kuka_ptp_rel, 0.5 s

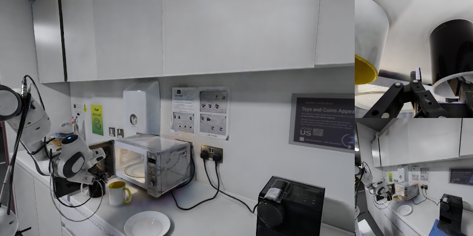R joints 11 -7 9 -155 1 183 0, 514 177 88, 55 17 -82, -31 95 -1, 44. Camera -102 -756 579, 81 57 -14, 58 -82 0

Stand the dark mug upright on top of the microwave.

PTP_REL {A1 0.02, A2 0.02, A3 0.00, A4 0.05, A5 0.01, A6 0.00, A7 0.01}
GRIP(43.4)
